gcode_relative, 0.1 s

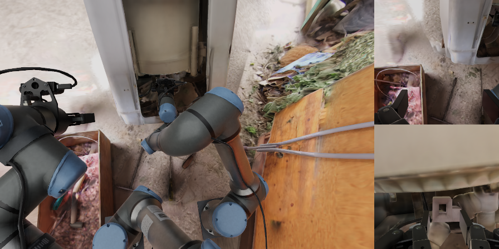R 715 -46 354, 89 -3 -45, -6 -100 -6, 39. L 374 258 672, 47 -4 -88, -4 -100 2, 88. Camera 74 -4 1242, 38 -13 -92, -16 -98 8

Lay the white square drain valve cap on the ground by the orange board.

T1 G91 G1 X0.9 Y0.1 Z-0.1 A0.0 B0.0 C0.0 S38.9
